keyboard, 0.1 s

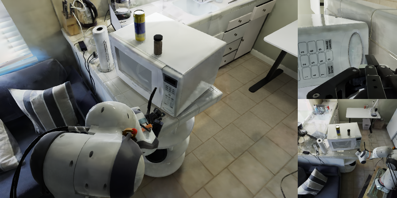R 68 819 608, 66 41 64, -29 91 -28, 1. Camera 864, 0 75 66, 100 1 0

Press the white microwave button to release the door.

> x1
